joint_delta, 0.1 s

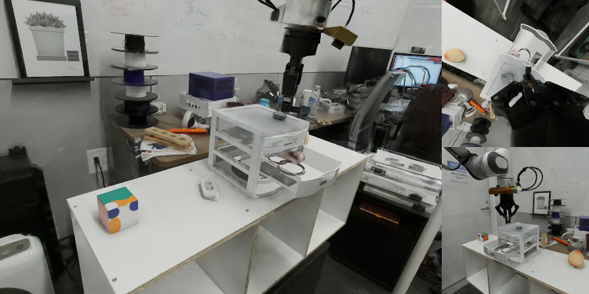R joints -6 17 8 -101 -4 120 -29, 644 6 223, 2 -1 -100, -52 85 -2, 14. Camera 278 504 365, 70 -59 -40, -61 -79 9

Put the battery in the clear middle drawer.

R500510501518505473503486
